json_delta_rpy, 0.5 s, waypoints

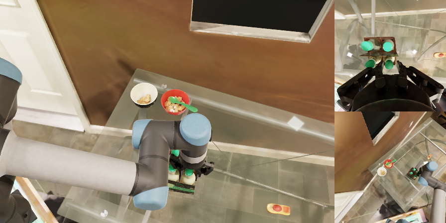R 525 -346 164, 1 -1 -100, 56 -83 1, 41. Camera 229 -559 1083, 37 40 -84, 73 -68 0

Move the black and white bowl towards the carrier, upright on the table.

{"arm": {"position": {"x": -0.1, "y": 0.6, "z": 22.5}, "rotation": {"roll": 0.0, "pitch": -0.2, "yaw": 0.1}, "grip": 0.50}}
